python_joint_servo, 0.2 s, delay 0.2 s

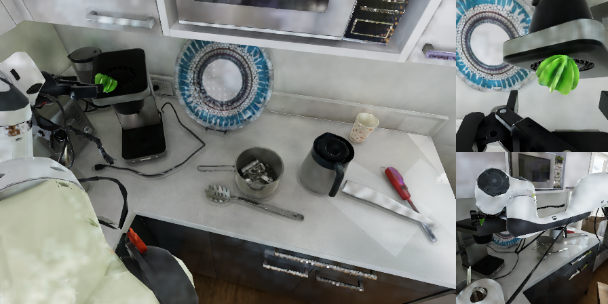R joints 7 20 22 -75 -69 114 81, 769 158 404, 71 -52 -47, 59 81 -1, 87. Camera 132 -73 798, 62 -15 -77, -23 -97 0
arm.servo_j([0.129, 0.342, 0.385, -1.317, -1.203, 1.986, 1.415])
arm.gripper.move(0.087)

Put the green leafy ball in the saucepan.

arm.servo_j([0.143, 0.400, 0.372, -1.269, -1.243, 2.000, 1.430])
